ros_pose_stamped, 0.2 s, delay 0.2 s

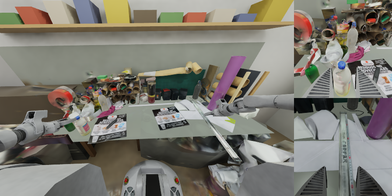R 484 -576 84, 60 -5 -80, -8 -100 0, 78. L 298 581 230, 86 6 -50, 7 -100 0, 59. Base. Camera -122 25 651, 86 1 -51, 0 -100 -2
right_pose: {position: {x: 0.4842, y: -0.5756, z: 0.0842}, orientation: {x: 0.948, y: -0.037, z: 0.316, w: 0.013}}
right_gripper: {position: 0.0781}
left_pose: {position: {x: 0.2979, y: 0.5807, z: 0.2297}, orientation: {x: -0.867, y: -0.029, z: -0.498, w: 0.019}}
left_gripper: {position: 0.0591}
base: {forward: 0.0000, left: 0.0000, turn_left: 0.000}

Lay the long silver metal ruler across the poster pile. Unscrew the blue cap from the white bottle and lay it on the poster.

right_pose: {position: {x: 0.4887, y: -0.5811, z: 0.0702}, orientation: {x: 0.949, y: -0.038, z: 0.313, w: 0.016}}
right_gripper: {position: 0.0800}
left_pose: {position: {x: 0.3083, y: 0.5807, z: 0.2196}, orientation: {x: -0.867, y: -0.030, z: -0.496, w: 0.016}}
left_gripper: {position: 0.0600}
base: {forward: -0.0001, left: 0.0000, turn_left: 0.000}
